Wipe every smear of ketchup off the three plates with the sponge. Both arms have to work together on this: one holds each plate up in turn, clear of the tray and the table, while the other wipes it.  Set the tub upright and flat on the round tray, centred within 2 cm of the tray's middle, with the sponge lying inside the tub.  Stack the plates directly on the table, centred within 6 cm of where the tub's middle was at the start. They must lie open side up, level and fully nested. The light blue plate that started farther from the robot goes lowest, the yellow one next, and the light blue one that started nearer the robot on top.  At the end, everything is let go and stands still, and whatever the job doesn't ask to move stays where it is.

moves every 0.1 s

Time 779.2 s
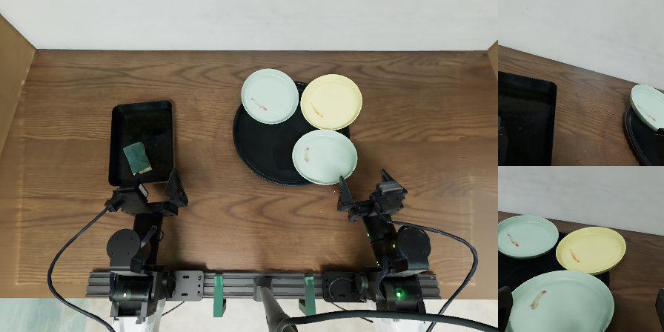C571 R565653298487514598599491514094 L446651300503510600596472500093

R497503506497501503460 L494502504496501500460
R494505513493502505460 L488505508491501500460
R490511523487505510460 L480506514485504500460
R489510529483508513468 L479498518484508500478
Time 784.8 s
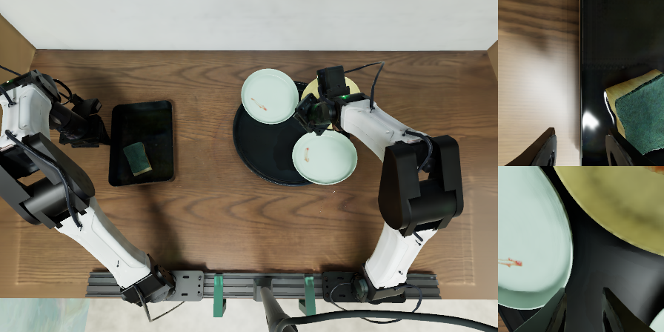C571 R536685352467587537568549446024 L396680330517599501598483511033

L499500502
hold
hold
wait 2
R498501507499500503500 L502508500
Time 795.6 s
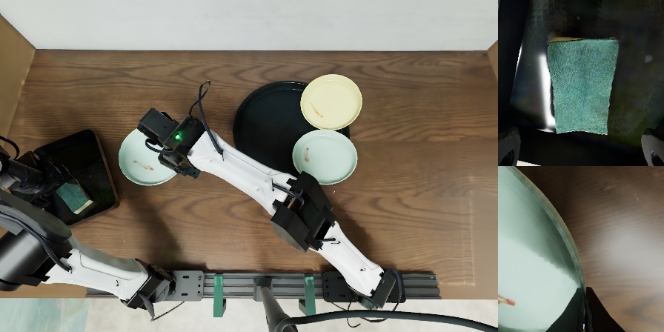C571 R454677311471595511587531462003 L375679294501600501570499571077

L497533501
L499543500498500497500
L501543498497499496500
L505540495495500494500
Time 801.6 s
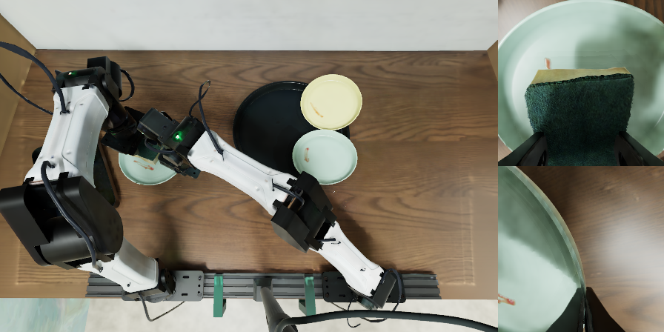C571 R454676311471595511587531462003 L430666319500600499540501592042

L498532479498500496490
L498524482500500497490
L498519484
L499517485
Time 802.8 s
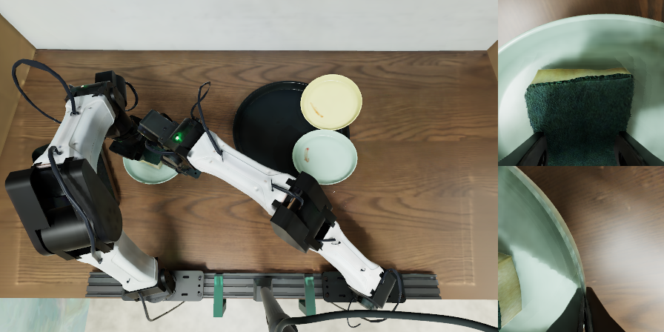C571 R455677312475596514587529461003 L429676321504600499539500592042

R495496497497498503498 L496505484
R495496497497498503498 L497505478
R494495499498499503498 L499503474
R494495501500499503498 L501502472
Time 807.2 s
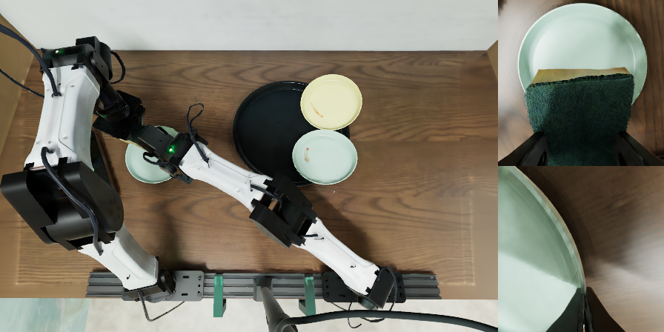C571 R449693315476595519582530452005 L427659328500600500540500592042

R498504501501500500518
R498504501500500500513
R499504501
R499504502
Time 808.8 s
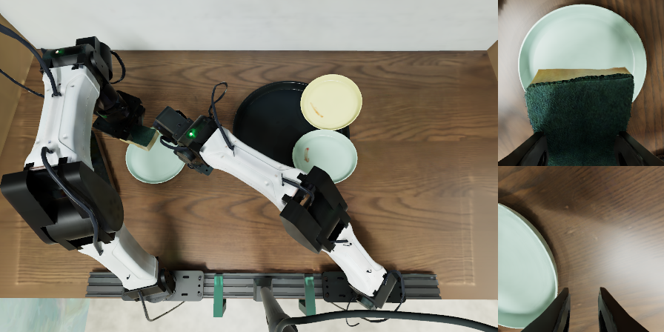C571 R464679316480596519582527450020 L427659328500600500540500592042

R535480515503499501500
R536479515503498501500
R543479517503499501500
R534480517503499502500
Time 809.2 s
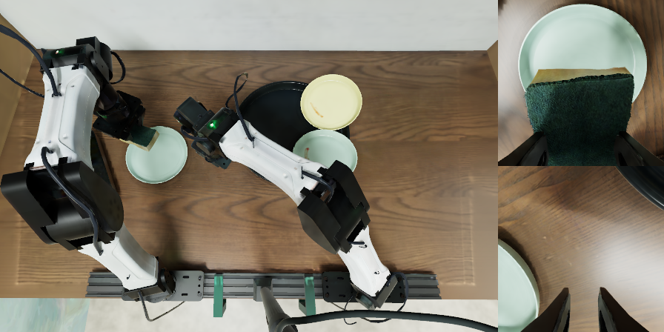C571 R477677321482596520583525450020 L427659327500600500540500592042

R535481514503499502500
R537483512503498502500
R544483512502498501500
R534482512503499502500
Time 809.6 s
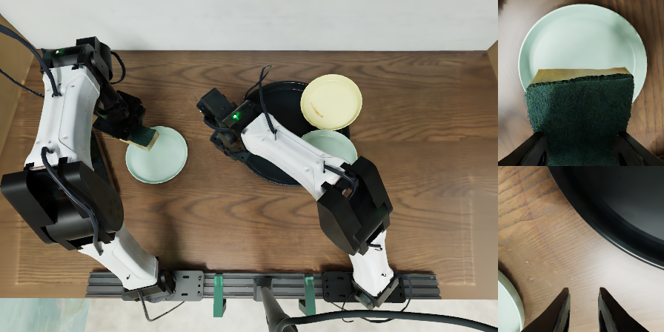C571 R488676325484596521583525450020 L427659327500600500540500592042

R534482511503499502500
R536484509503498502500
R544485510502498501500
R535485509503499502500
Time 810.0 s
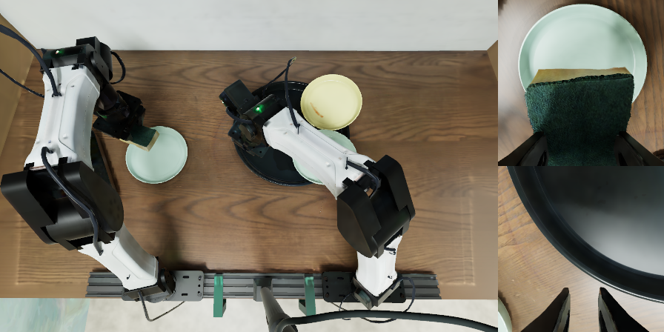C571 R500675328485596522583524449020 L427659327500600500540500592042

R534485508503498502500
R536487506503498502500
R544487508502498501500
R535487507502498501500
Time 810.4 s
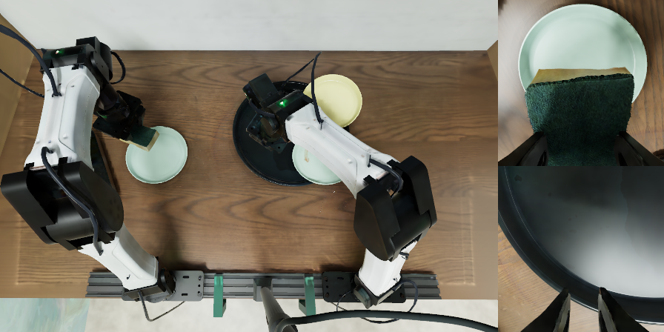C571 R509674330486596523583524449020 L427659327500600500540500592042

R534487506503498501500
R536488504503497501500
R544488506503498501500
R535487506503498502500
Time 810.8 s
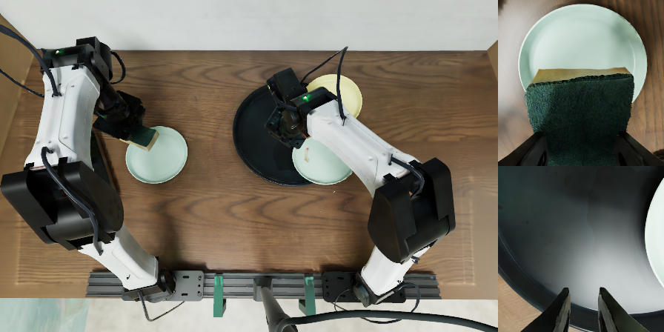C571 R523673333488596524583523449020 L427659327500600500540500592042

R534487505503498502500
R535489505503497502500
R543489506503498501500
R534489505503498501500
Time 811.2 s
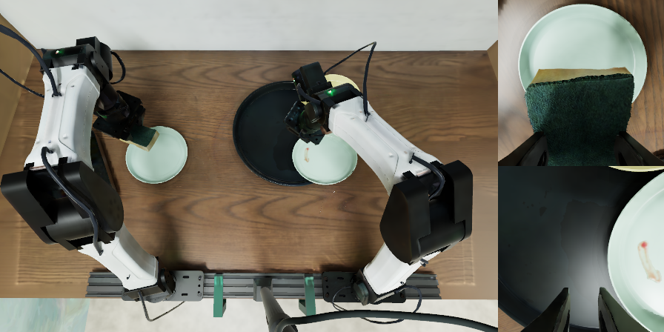C571 R533673335489596524583523449020 L427659327500600500540500592042

R533488504504498501500
R535489504503497501500
R543489505503498501500
R534489504503498501500
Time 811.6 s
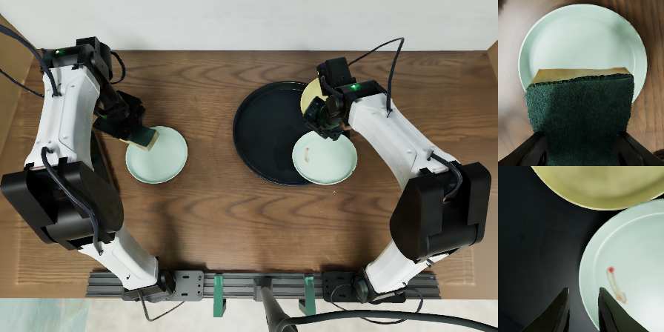C571 R546672338491596526583522448020 L427659327500600500540500592042

R533489502503497501500
R534489502503497501500
R542489504504498501500
R533489502503498501500
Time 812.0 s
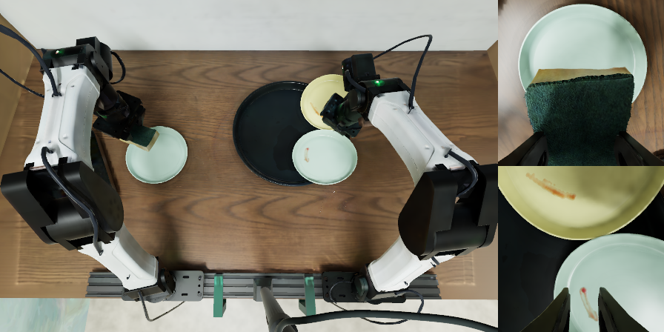C571 R558672340492596527583521448020 L427659327500600500540500592042

R532489502503497501500
R533488503504497501500
R541487506504497500500
R532487505504498500500
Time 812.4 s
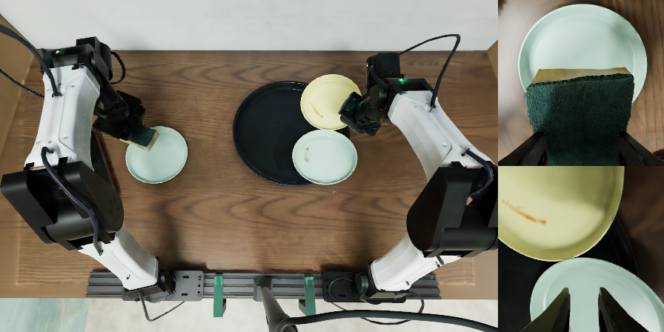C571 R569671341493596527583521448020 L427659327500600500540500592042

R528492508504497500500
R526497511504497501500
R528500513504498501500
R526503513503498501500
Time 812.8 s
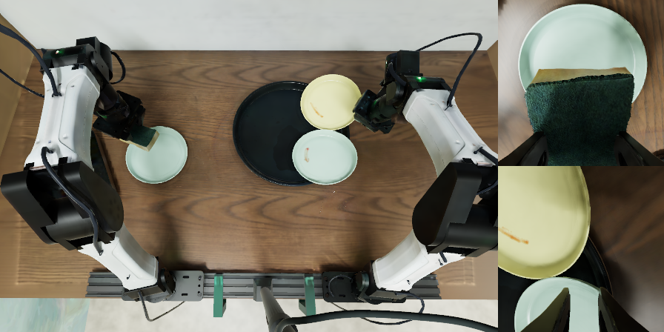C571 R577671343494596529583521448020 L427659327500600500540500592042

R518503510502498501500
R511503510503498501500
R507503511504498501500
R505505509503498502500
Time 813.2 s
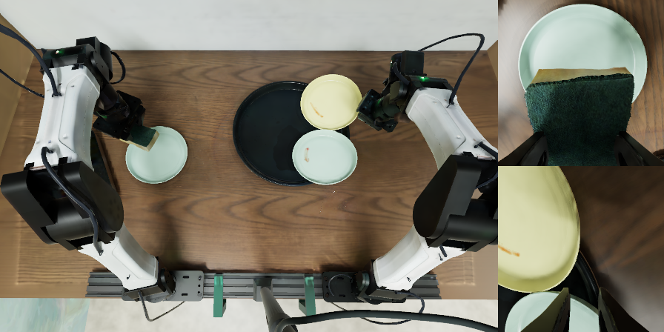C571 R580674345495595530584520450020 L427659327500600500540500592042

R505507506
R505508506
R505508505502500502500
R504508505
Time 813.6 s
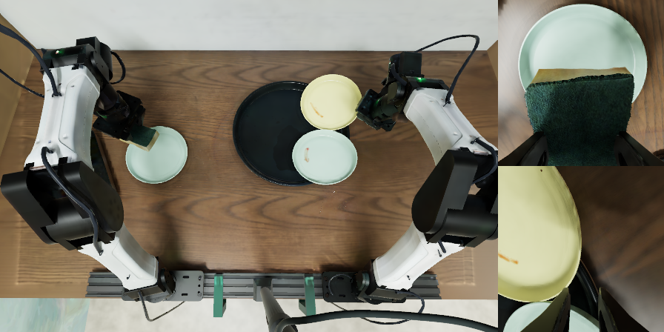C571 R581676347495595531584521450020 L427659327500600500540500592042

R504507502
R504507498
R504506498
R504505498
R503505498
R504505498
R504505498
R503505498
R504505498
R504505498
R504505498
R504505498
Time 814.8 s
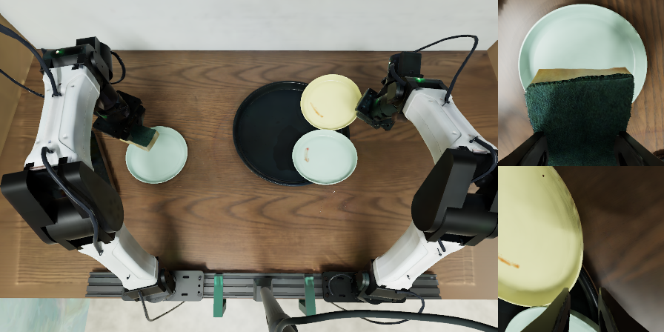C571 R581676348495595532584521451020 L427659327500600500540500592042

R504505498
R502505497
R500504497
R499503497
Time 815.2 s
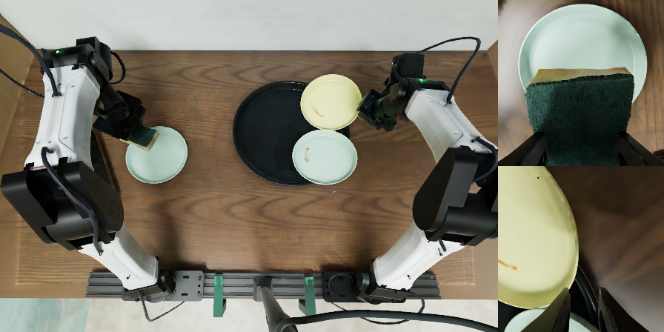C571 R582677348494594532584522450020 L427659327500600500540500592042

R499502498
R500502498
R500502498
R500502498
R500503498
R500502498
R500502498
R500502498
R500502498
R500502498
R500508504
R500514509499500501500
R499520514498500502500
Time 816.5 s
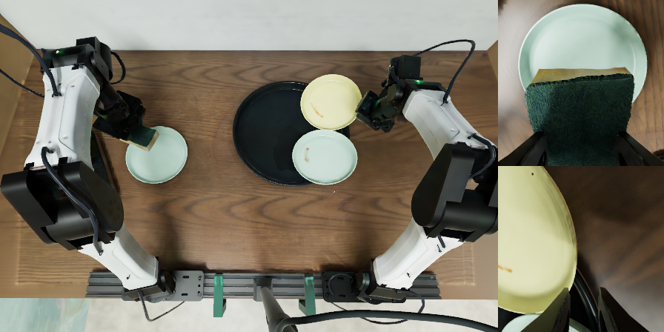C571 R582681348493595530584522450020 L427659327500600500540500592042

R499519518499500503500
R500509521
R500501519504500501500
R500501515503501501500
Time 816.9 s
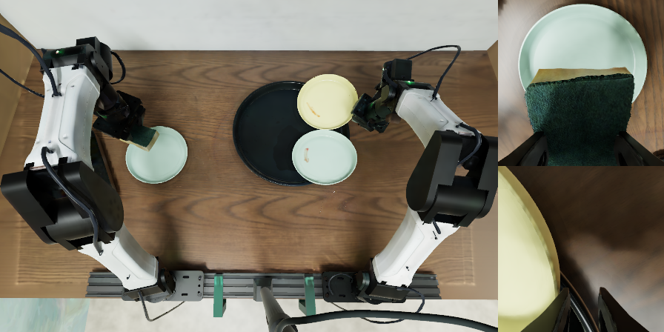C571 R582688351491596527583523450020 L427659327500600500540500592042

R499502514503501500500
R499497513504501500500
R499493511503501500500
R499492509503501500480
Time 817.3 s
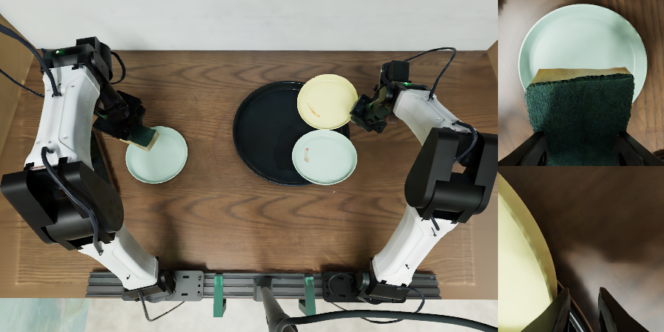C571 R582690352491596528583523450013 L427659327500600500540500592042

R499492509503501500480
R499492509503501500495
R499492509
R499492509
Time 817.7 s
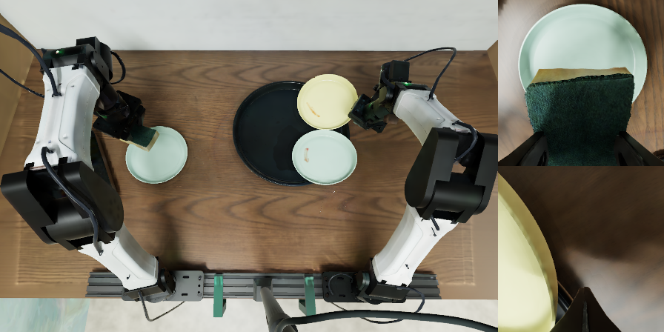C571 R582690352491595528583523450000 L427659327500600500540500592042

R499492508
R499487506
R498483503
R498470502
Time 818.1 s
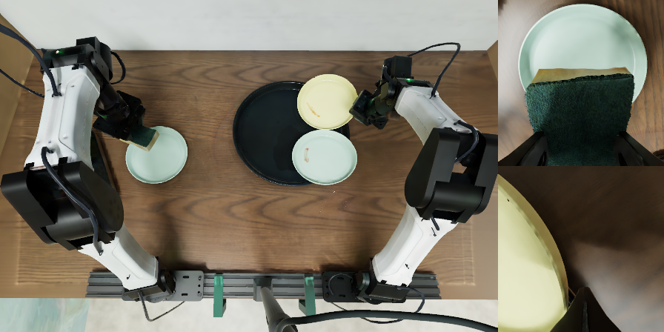C571 R582687354491595529583524449000 L427659327500600500540500592042

R498459500
R498461503
R498454504503499500500
R498447502503498501500
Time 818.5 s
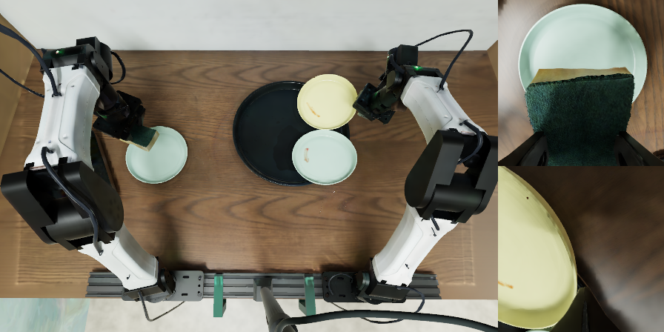C571 R582681353490596526583522448000 L427659327500600500540500592042

R498439503504498501500
R499450504505498500500
R486460498505497501500
R473468489503497501500
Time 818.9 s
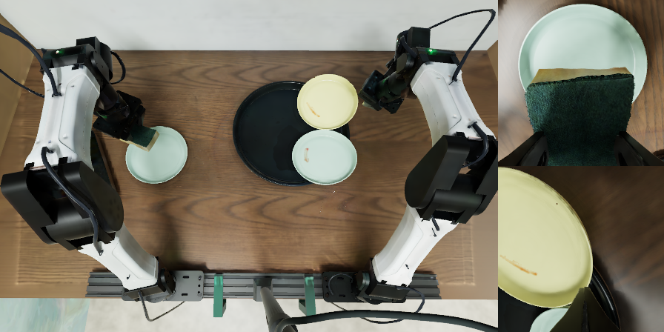C571 R581669355489596526583523449000 L427659327500600500540500592042

R464469484502497501500
R454473481502497502500
R452482477500497502500
R454490474
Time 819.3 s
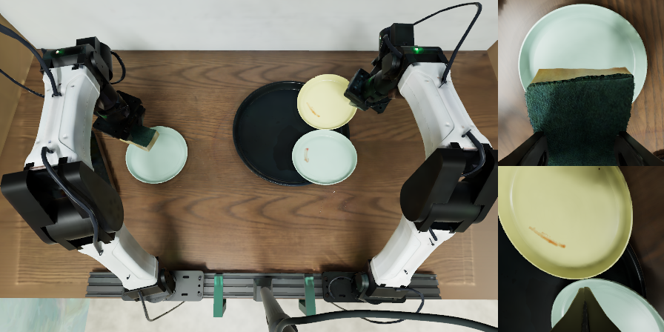C571 R567664351486595526584525453000 L427659327500600500540500592042

R468492480
R469491481500500501500
R467490481500500501500
R460490477
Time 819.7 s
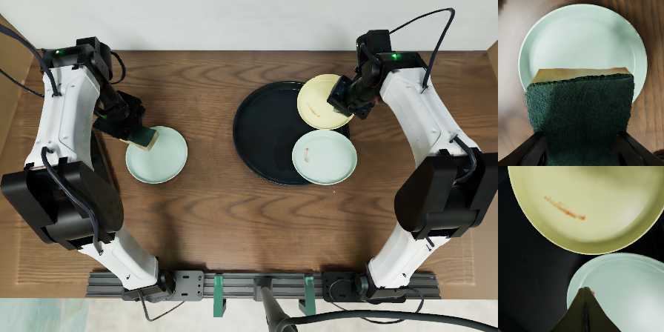C571 R558665347484596524584526453000 L427659327500600500540500592042

R468490481
R469491481501500501500
R469492481
R464493478500500500500
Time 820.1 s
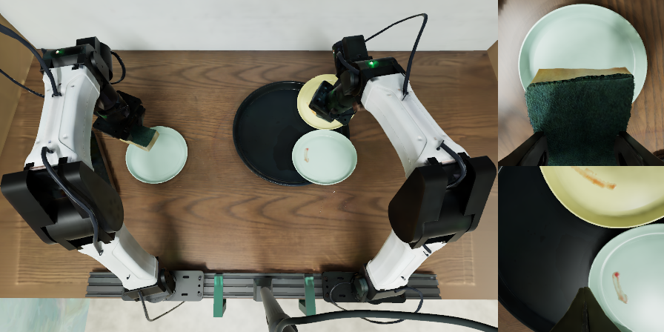C571 R544665343481596522585527455000 L427659327500600500540500592042

R470493481
R471494482500500500500
R470495481
R464496479500501500500
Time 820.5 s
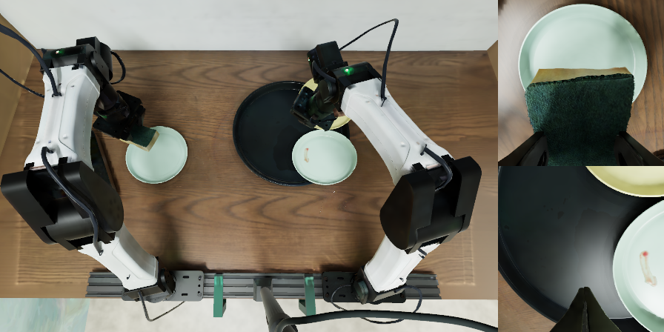C571 R533666339480596520586527456000 L427659327500600500540500592042

R472496482
R473496483500501500500 L503500496
R472499482500501500500 L506500491
R465501480 L508499486
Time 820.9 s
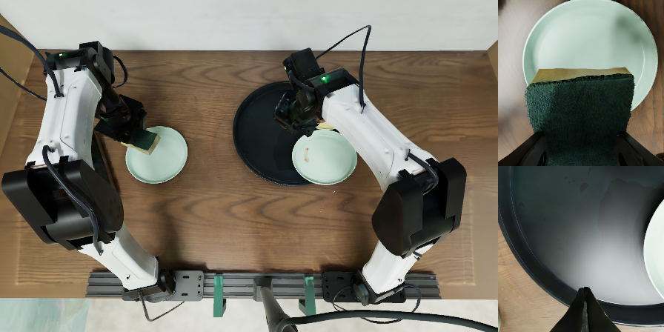C571 R521665335478595520585529457000 L428662325501600496540503592042

R472501482500500499500 L507493491
R474504482499500499500 L508486493505500501490
R473507483 L508484492506499501490
R466509482498500499500 L510485490506499501490
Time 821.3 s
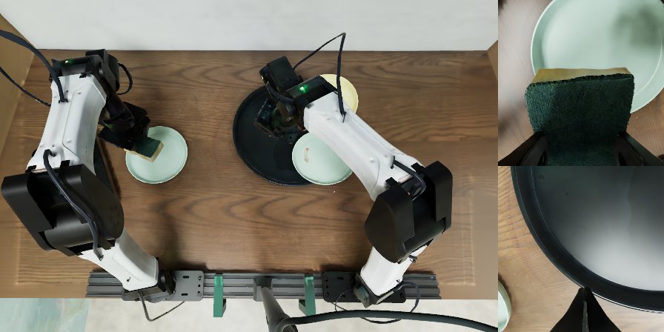C571 R510665331476595520586530458000 L430662321502600494541505591042

R473510484 L508486493506499501490
R472510487 L505487497506499501490
R468505489500501500500 L503488501505499501490
R460503487500500501500 L502488501505499501490
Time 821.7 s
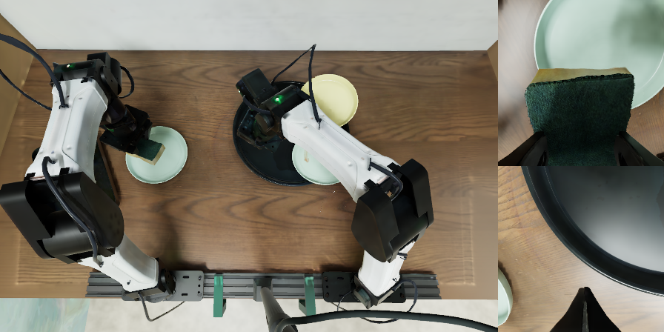C571 R500669326476596516586529459000 L431662319501600495541504591042

R469502489 L502488502505499501490
R470504490 L502488502505499501490
R468504490500500500500 L502488502505499501490
R461505487 L502488502505499501490
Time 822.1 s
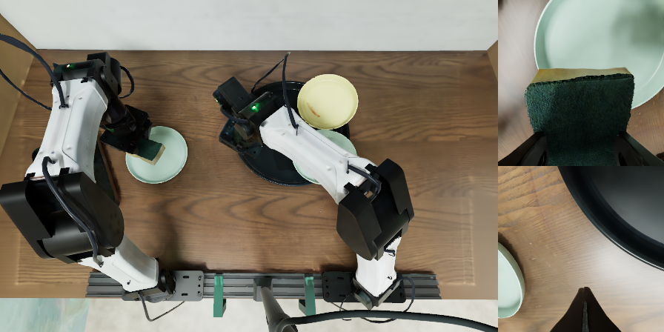C571 R489671322474595515586530459000 L431662319501600495541504591042

R470504488 L502488502505499501490
R471504488500500499500 L502489502504499501490
R469504489500501500500 L501493501503499501490
R463505486500500500500 L500497501
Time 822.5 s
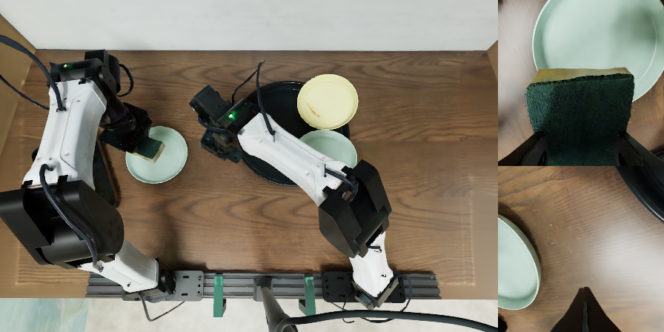C571 R477672320471595515586532461000 L432659320501600498540501592042

R472506486
R473506486499500498500
R474505488
R472505489500500499500
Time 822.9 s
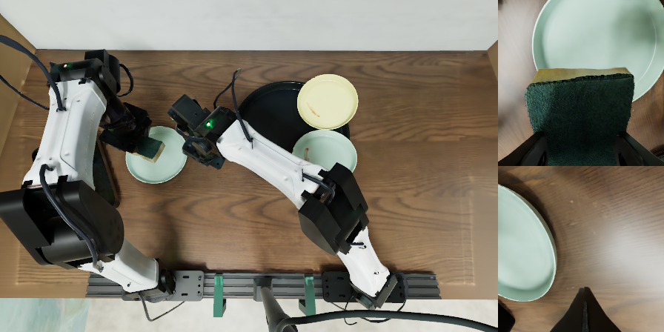C571 R468673317471595513586532461000 L432659320501600498540501592042

R476505487
R483504489
R486503492500500498500
R489503493
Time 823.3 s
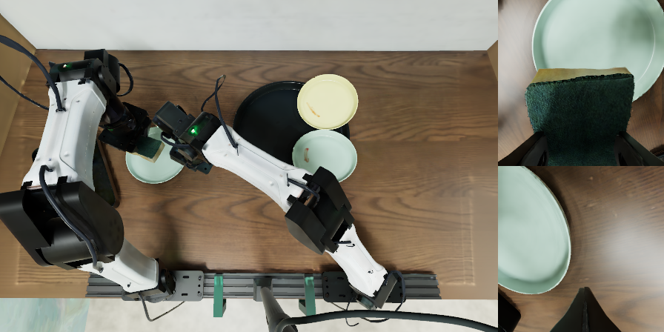C571 R460675314469594512586533461000 L431659320500600499540501592042

R490503494
R492504493
R493504493
R493504493500500498500
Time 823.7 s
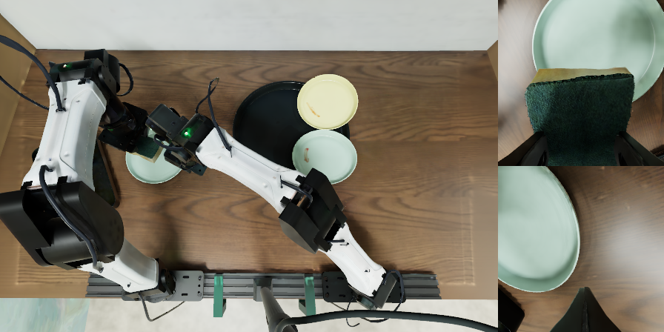C571 R457675313469594512586533461000 L431659320500600499540501592042

R493503493
R495503494
R497503494
R499502495
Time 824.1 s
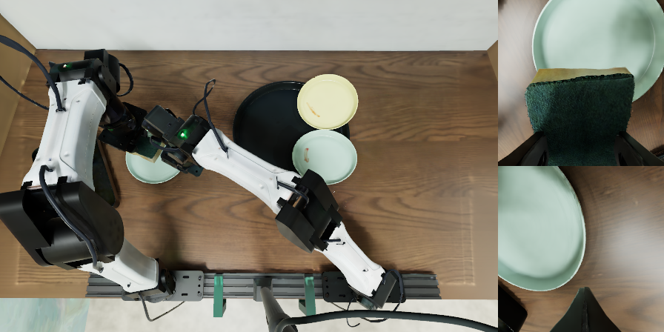C571 R455676312469594511586533461000 L431659320500600499540501592042

R500502495
R501502495
R501503495
R501503495500499497500
R501503495500499497500
R501502495
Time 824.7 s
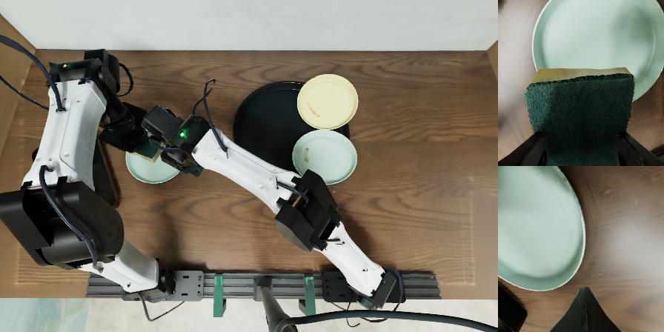C571 R455676312469594511586533461000 L431659320500600499540501592042

R501502495
R501502495
R501502495
R501502495
R501502495
R500502496
R500501498
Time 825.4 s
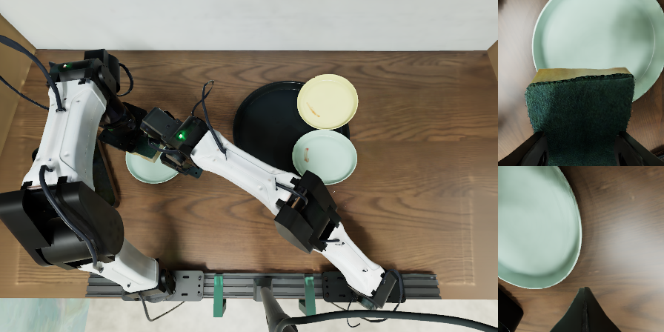C571 R455676311470595510587531461000 L431659320500600499540501592042

hold
hold
hold
R512500505501501499530
R523499509502501499530
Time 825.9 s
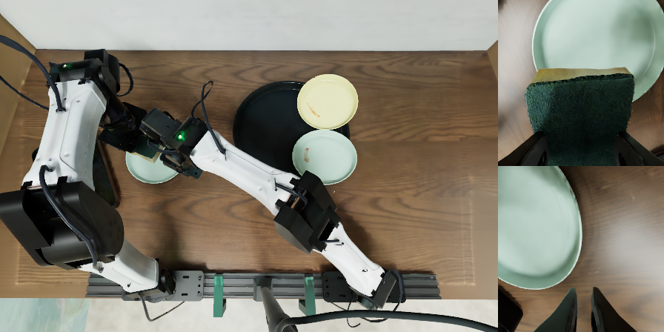C571 R455676311471595511587531461011 L431659320500600499540501592042

R536498512502501498519
R544485518503502499500
R547472525505502502500
R533470521506501503500
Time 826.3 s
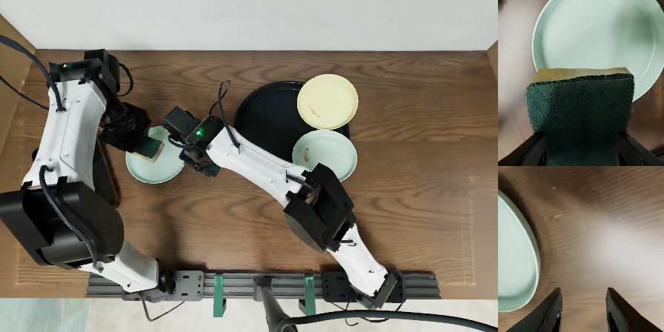C571 R467680314476597510587526459030 L431659320500600499540501592042

R533475517505500502500
R536482514505500501500
R545484516504501501500
R536482515504501501500
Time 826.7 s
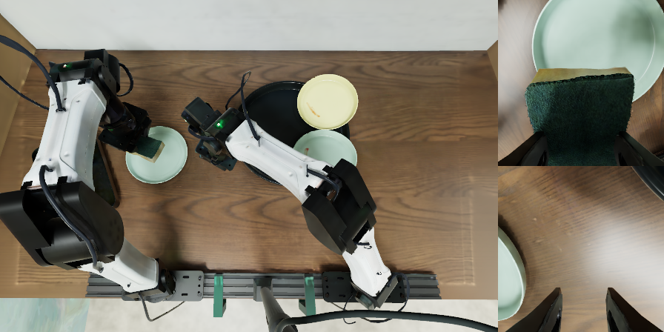C571 R476679317477597512587526459030 L431659320500600499540501592042

R536480516504501502500
R537481514505500502500
R545482516504500501500
R535482513504500501500
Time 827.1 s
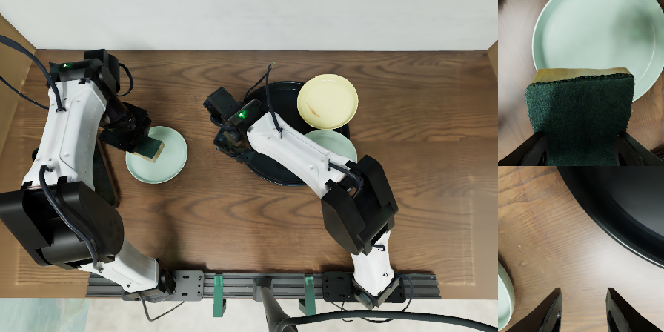C571 R487677322478597514587526457030 L431659320500600499540501592042

R535482513504500501500
R537484511504500501500
R545484513504500501500
R535484511504500502500
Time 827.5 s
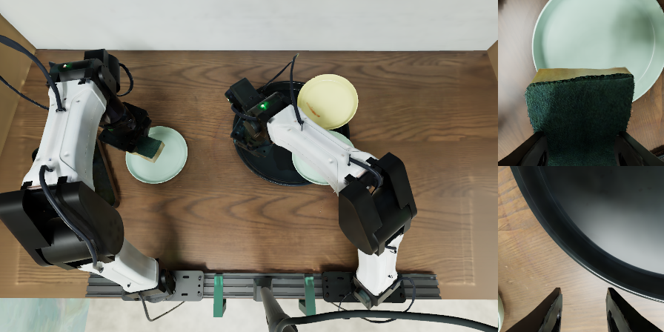C571 R500676327480597516586525456030 L431659320500600499540501592042

R535484510504500502500
R536485509504499502500
R544485510504500501500
R534485508504500502500
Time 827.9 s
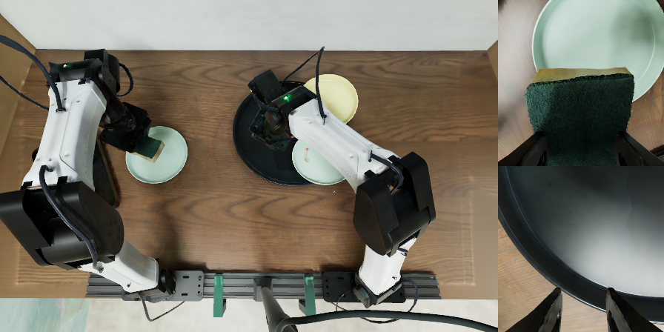C571 R511674330482597517586524454030 L431659320500600499540501592042

R533485507504499502500
R536486507504499501500
R544486509504500501500
R535486506504500501500
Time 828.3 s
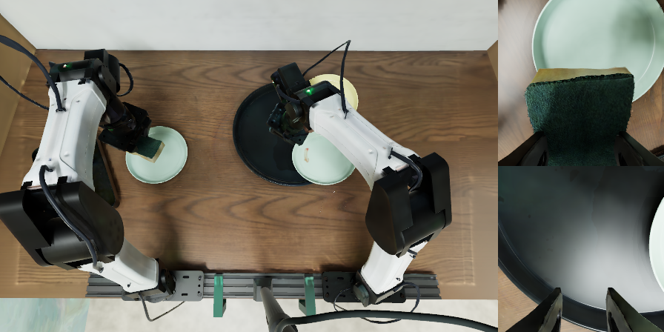C571 R522673334484597519585524453030 L431659320500600499540501592042

R534486505504499501500
R536487505504499501500
R544487507504500501500
R534488504504499502500
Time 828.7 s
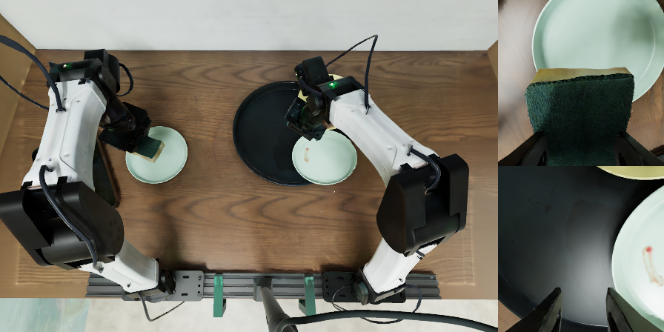C571 R534672337485597521585523452030 L431659320500600499540501592042

R532487503504498502500
R534487504504498501500
R542486506504500501500
R533487504504500501500
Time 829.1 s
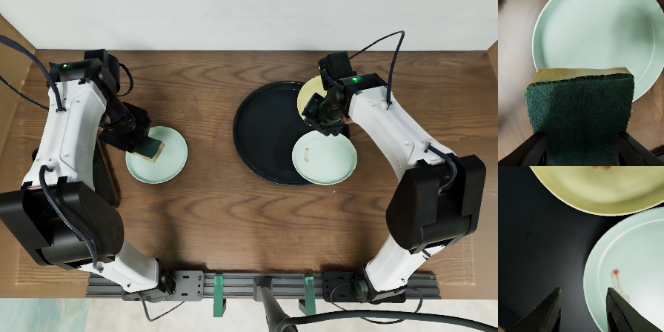C571 R545672340487597522584523451030 L431659320500600499540501592042

R532486503504499501500
R534485504504498501500
R542484506504499501500
R532484505505499501500
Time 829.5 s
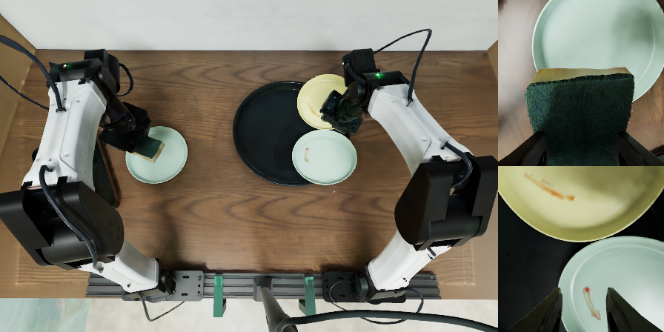C571 R557672341488597523584522450030 L431659320500600499540501592042

R530482508506499501500
R532482510506498501500
R541481513506500501500
R532485510505499501500
